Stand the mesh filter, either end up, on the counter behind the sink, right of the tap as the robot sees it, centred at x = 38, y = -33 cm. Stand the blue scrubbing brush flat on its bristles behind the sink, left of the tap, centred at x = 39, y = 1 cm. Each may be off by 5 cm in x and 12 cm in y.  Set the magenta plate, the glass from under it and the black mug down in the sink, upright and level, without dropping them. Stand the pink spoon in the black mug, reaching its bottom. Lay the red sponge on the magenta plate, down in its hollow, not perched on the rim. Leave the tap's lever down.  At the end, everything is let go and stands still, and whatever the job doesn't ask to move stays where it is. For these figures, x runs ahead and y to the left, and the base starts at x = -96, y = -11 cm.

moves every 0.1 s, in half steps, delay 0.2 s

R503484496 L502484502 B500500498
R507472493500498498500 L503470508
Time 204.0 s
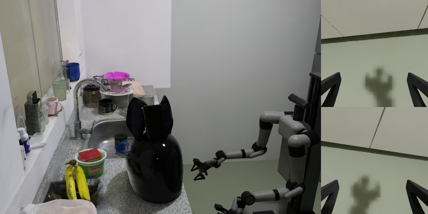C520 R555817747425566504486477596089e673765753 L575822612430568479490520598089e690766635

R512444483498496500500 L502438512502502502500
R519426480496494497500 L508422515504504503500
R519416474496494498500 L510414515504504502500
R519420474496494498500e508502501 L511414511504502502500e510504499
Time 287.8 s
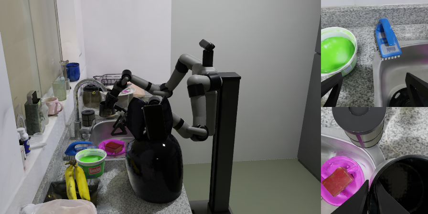C520 R406685742447583481472504596009e506660759 L436668612417555498497500600085e545675621

R514484483500488502491
R509486487502490502491
R505486490502494502491
R505484490500494502491
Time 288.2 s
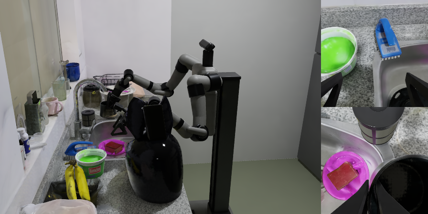C520 R409684739449583476463504593009e508660763 L436668612417555498497500600085e545675621

R507482487498492502491e502484522
R509484487500490502491e501482526
R500484500504494504491
R492478503501498506491
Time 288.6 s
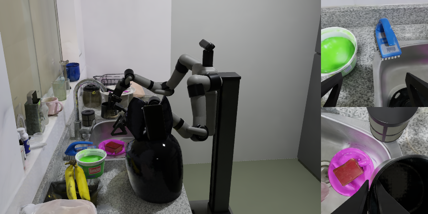C520 R412685736452583472458506590009e509659765 L436668612417555498497500600085e545675621

R490478497
R490478495
R492480495
R492480497
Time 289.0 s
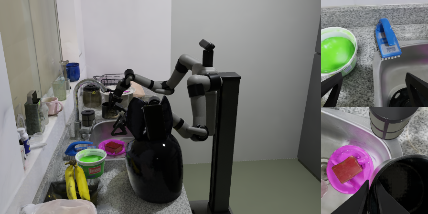C520 R413685736453584473457505590009e509658767 L436668612417555498497500600085e545675621

R494484497
R496488500
R498494500
hold
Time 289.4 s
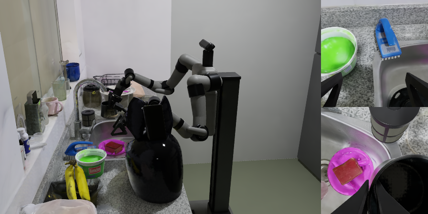C520 R412683736451583472456504590009e509657767 L436668612417555498497500600085e545675621

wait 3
R504496484502494500491
R507496469502488500491
R512496443500476500491
R517496429500470498491
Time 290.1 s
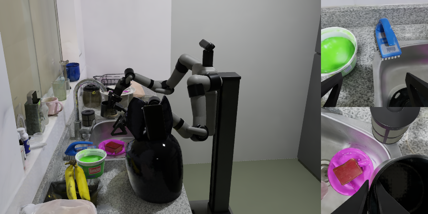C520 R412683734451583472455503589009e508657767 L436668612417555498497500600085e545675621

R516496441500476498491
R511494447502478498491
R514496441502474498491e483456508
R514498443502476496491e483456506
